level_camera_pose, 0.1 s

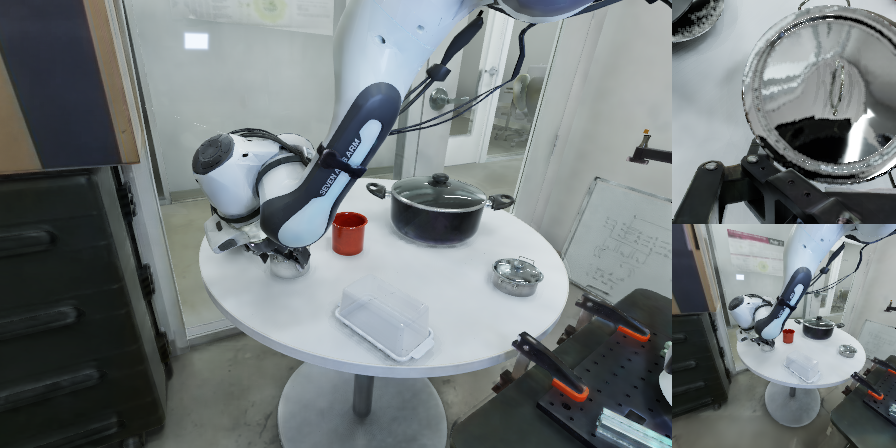R -105 421 656, 19 84 50, 94 -1 -35, 80. Camera 449, 1 44 90, 100 -2 0
R474605414519584550594499465080

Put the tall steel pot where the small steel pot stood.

R474605413519584551594500465069
